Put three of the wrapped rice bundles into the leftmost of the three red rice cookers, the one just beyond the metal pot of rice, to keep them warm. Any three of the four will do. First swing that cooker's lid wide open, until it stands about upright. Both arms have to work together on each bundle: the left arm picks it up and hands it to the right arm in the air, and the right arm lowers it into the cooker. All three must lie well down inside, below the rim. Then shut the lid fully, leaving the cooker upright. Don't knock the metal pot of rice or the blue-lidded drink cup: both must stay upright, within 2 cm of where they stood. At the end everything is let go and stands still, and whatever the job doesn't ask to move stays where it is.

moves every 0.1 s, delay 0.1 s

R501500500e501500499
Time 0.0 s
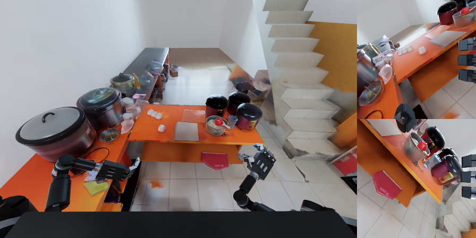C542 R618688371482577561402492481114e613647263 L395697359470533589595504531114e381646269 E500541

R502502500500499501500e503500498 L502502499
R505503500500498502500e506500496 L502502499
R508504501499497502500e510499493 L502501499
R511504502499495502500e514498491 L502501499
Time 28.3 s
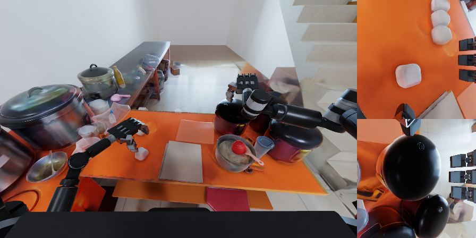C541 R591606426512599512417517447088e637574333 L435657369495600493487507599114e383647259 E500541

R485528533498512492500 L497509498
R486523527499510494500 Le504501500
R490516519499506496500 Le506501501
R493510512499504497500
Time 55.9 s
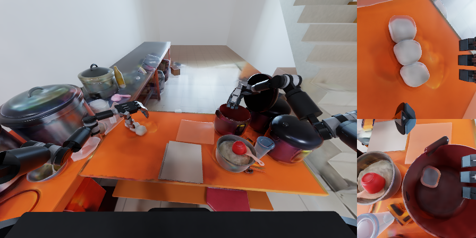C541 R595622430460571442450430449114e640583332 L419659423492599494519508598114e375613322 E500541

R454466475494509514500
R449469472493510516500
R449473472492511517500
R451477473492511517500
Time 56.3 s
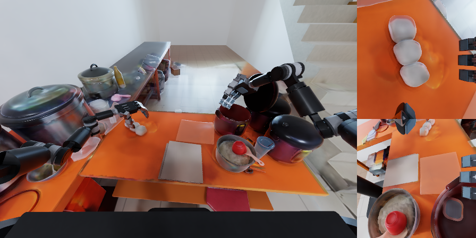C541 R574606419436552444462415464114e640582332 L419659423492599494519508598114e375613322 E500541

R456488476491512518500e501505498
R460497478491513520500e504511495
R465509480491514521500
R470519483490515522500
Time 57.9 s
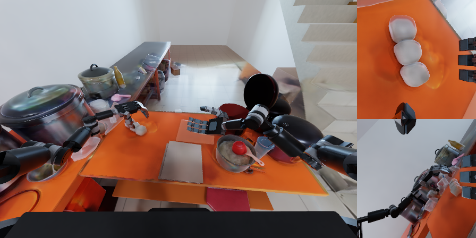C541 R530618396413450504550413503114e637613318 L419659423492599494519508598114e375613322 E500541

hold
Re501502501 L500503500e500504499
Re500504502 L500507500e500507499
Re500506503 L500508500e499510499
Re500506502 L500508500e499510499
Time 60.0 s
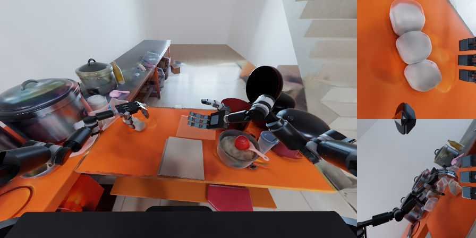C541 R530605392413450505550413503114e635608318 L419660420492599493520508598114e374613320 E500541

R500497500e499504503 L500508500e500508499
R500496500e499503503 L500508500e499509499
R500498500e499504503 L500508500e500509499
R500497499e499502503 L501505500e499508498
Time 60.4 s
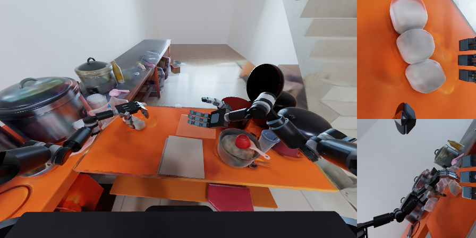C541 R524602395413450505550413503114e628606322 L413660423492599493520508598114e368612323 E500541

R500497500e499502502 L499505500e499505499
R500497500e499501502 L500502500e499504498
R500498500e500501502 L500502500e499505498
Re500501502 L500503500e498506498
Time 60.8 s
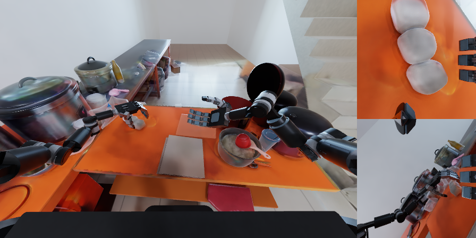C541 R529600394413450504550413503114e634606322 L418659422492599493520508598114e374612322 E500541

Re500502501 L500504500e499505499
Re500501501 L500503500e500504499
Re500501501 L500502500e499505499
Re500502501 L500502500e498506498
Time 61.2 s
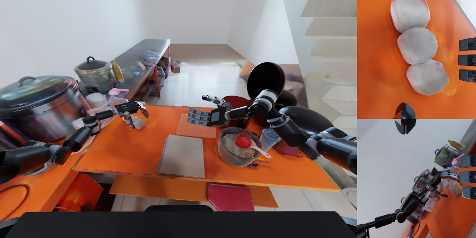C541 R529599394413450505550413503114e634605323 L418659423492599493520508598114e374612322 E500541

Re500502500 L500504500e499504499
Re500501501 L501502500e500504499
Re500502501 L500503500e499505499
Re500502501 L499503500e498505498
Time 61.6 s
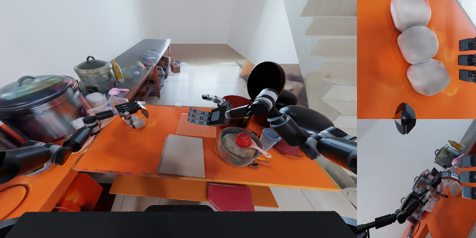C541 R529598394413450505550413503114e634605323 L418659422492599493520508598114e374612322 E500541

Re500502500 L499504500e499504499
Re500501500 L500502500e500503499
Re500501501 L501502500e500505498
Re500502501 L500503500e499505498
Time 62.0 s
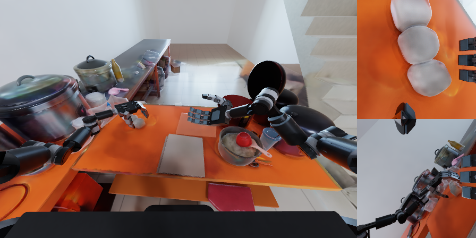C541 R530597395413450505550413503114e633604324 L418659423492599494520508598114e374612323 E500541

Re500502502 L500503500e498506498
Re500503501 L500504500e499505499
Re500501500 Le499503498
Re500500500 Le499503498
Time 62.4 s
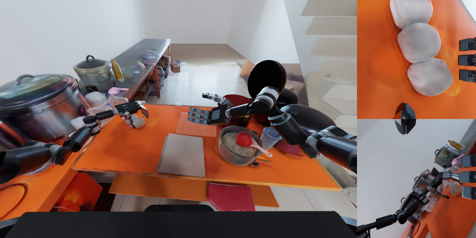C541 R530596395413450505550413503114e633603324 L419659423492599493520508598114e374612323 E500541

Re500500500 Le499503498
Re500501500 Le499503498
Re500501500 Le498503498
hold
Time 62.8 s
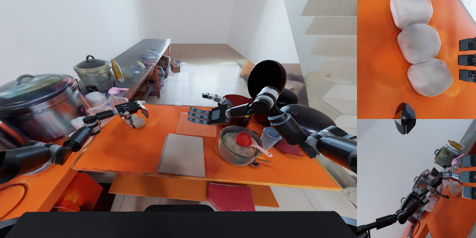C541 R530596395413450505550413503114e633603324 L419659423492599493520508598114e374612323 E500541

hold
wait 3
L500504501
L499507502501499500500
L500508503
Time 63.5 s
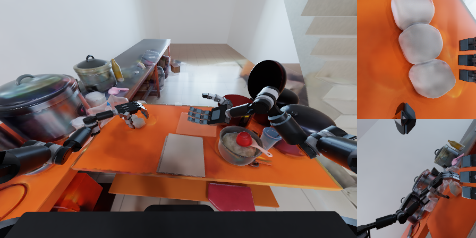C541 R530596395413450505550413503114e633603324 L418660423491599494520508598114e375611323 E500541

L500509503500498499500
L504504504499499499480
L506502505500500500480
L508501507500500500486
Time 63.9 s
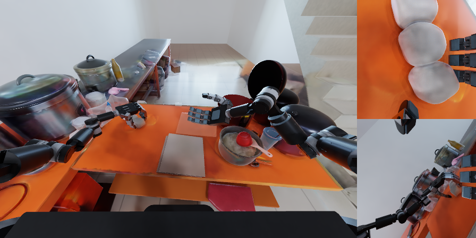C541 R530596395413450505550413503114e633603324 L419663425492600494518508598093e378610325 E500541

L510501507500500500482
L510500506500500500491
L509501505500500500487
L510500504500500500491
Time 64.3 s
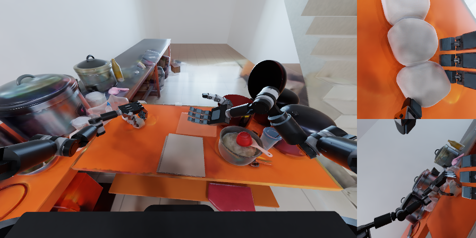C541 R530596395413450505550413503114e633603324 L423663428492600494518507598064e382606329 E500541

L512500503500500499490
L512501501500500500488
L512500500500500500486
L506502499
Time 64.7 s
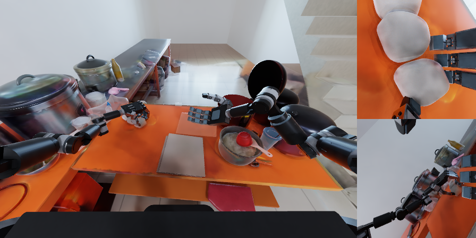C541 R530596395413450505550413503114e633603324 L427663429492600494518507598040e385604330 E500541

L502501500
hold
hold
L500494500
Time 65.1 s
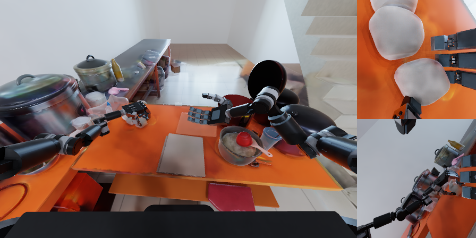C541 R530596395413450505550413503114e633603324 L428664429492600494518507598040e385606329 E500541

L500487500
L502473499
L501460499500500500500
L508454496500499497500
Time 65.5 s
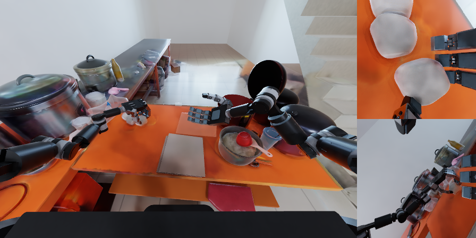C541 R530596395413450505550413503114e633603324 L430654428493600493518508598040e381609326 E500541

L516453494500499493500
L526459489500498489500
L536463485499497485500
L544465481499496482500
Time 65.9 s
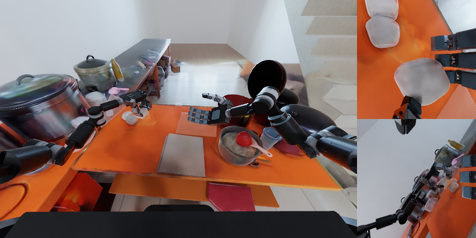C541 R530596395413450505550413503114e633603324 L439634424507599492517507598040e376614321 E500541

L550466479499496480500
L549468479499496480500e526528480
L547469479498496481500e532526480
L549467479498496481500
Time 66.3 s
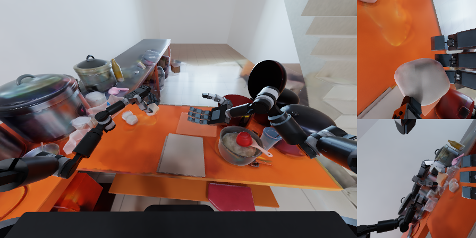C541 R530596395413450505550413503114e633603324 L460619415537592491513504599040e383624313 E500541

L551466479498496479500
L550466479498496479500
L549467479498497480500
L548467479498497480500
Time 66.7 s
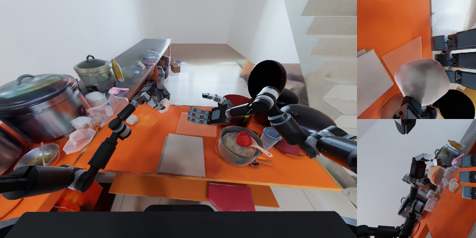C541 R530596395413450505550413503114e633603324 L481604407563578493507503600040e403632303 E500541

L548467479498497480500
L543470481498497482500
L539472483498498483500
L527481488498499488500
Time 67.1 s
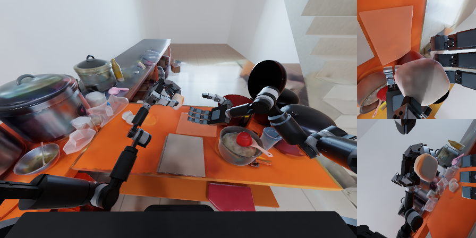C541 R530596395413450505550413503114e633603324 L500591399581558496503504600040e433629289 E500541

L516488492499500493500
L507495497
L501498499
hold
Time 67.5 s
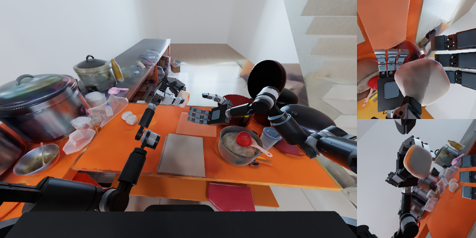C541 R529596395413450505550413503114e633603324 L505586396586551496502504600040e444624284 E500541

hold
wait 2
R495498500
R490495500
R482491500
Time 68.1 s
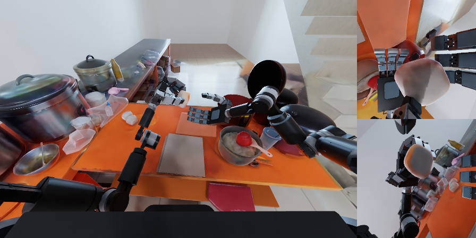C541 R528595395413450505550413503114e631603325 L505586396586550496502504600040e444624284 E500541

R476488500
R473485500
R471484501501499500500e465500508
R476487501e470501505
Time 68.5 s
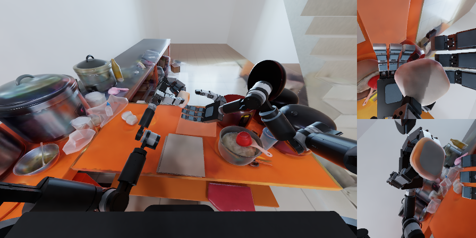C541 R518589395413450504550413503114e621602329 L505586396586550496502505600040e444624283 E500541

R482490500
R489493499
R493496500
R495501502500500500478
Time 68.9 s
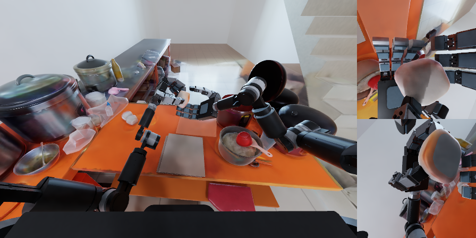C541 R511585395413450503550413502114e612601330 L505587396586550496502505600040e444624283 E500541

R496505504500500500478e493507497
R497507505500500500481e492508497
R497507505500500501477
R498503502500500501472
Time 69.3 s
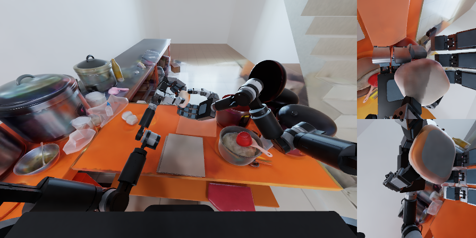C541 R510588397413451504550413502070e610603330 L506586395587549495504504600040e444624283 E500541

R499501500499500500468
hold
hold
hold
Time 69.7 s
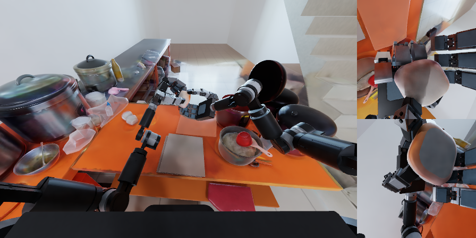C541 R510588398414450504550414503040e609603329 L506586395587549494504505600040e445624283 E500541

hold
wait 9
L499502499500499500540
L499503498500499500540
L498504496499500500540
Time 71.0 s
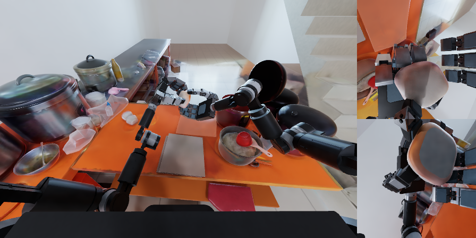C541 R510588398413450504550413503040e609603329 L505587395587550496503505600073e444624283 E500541

L498504495500500500536e489510498
L492500497500500500514e483512502
L487495499
R506503500 L474493502500500503500
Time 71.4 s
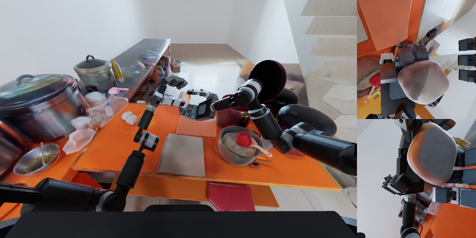C541 R510588397413451504550413503040e610603329 L503586394587549495503505600114e438628283 E500541

R512506500501500499500 L462493503501500504500
R521508502502497496500 L451504508501500509500
R528508504502494493500 L445513510501502513500
R534503508504491487500 L442525514502502518500
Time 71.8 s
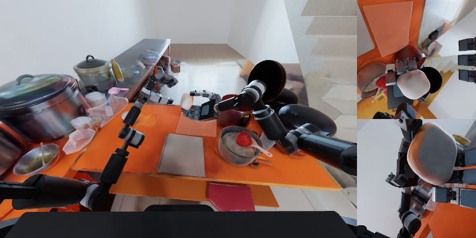C541 R515591397411454499546411504040e616602329 L486585395583555493505506600114e413635292 E500541

R537498511507487482500 L441534516502502520500
R536492514507485480500 L440536515502502520500
R533489514507485479500 L441535515501502519500
R532487514508484479500 L445533514501502518500
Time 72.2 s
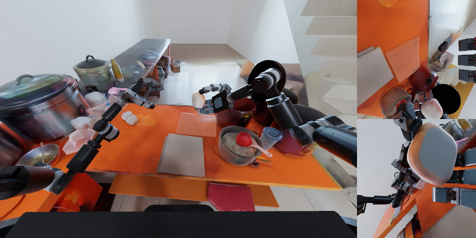C541 R530590401405482475518402501040e625591332 L461598401564577492507504600114e374630303 E500541

R533487514508483478500 L447531513501503517500
R532487515508484479500 L445532513501503518500
R530487514508485480500 L443533514501503519500e477483504
R530487513508484479500 L443533514501503519500e484485505
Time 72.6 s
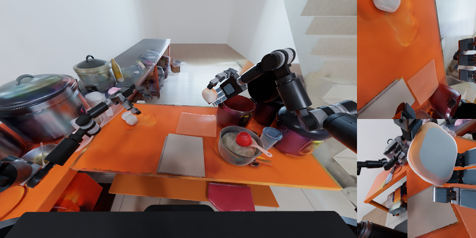C541 R545585407415518451485402489040e625575336 L438612407541591491510505599114e356620305 E500541

R531487514508483477500 L442534514501503519500
R530487514508484478500 L443534513501503518500
R529488513508485480500 L443532514501503518500
R534495515508484479500 L450529512500502516500
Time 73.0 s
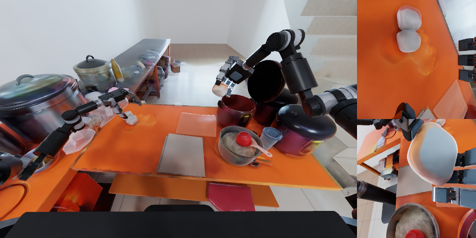C541 R559581413442550436458414470040e620560338 L413627414513599492513507599114e351613309 E500541

R540502516508483478500 L456524510501502514500
R543512516508484479500 L470517507501502510500
R545520517508485480500 L483510504500501505500
R550526518508484479500 L492505502
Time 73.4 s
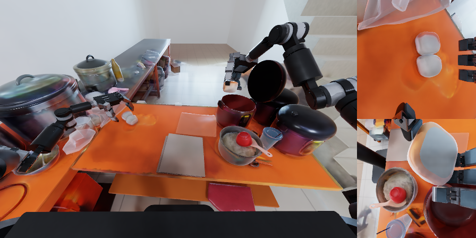C541 R576583419481572433444436447040e618553337 L396637418494600493513508599114e350607313 E500541

R556531519508484478500
R553532518507485480500
R549530516506485481500
R541535513505488484500
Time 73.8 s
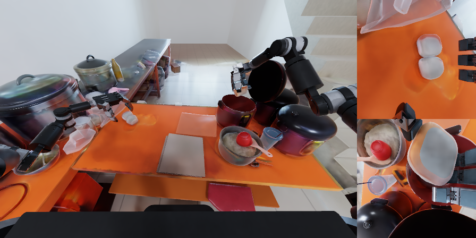C541 R600596427522579442443462427040e625560336 L395637418493600493514508599114e350607314 E500541

R533540511505491488500
R520542506503494493500
R510543502500498497500
R505542501
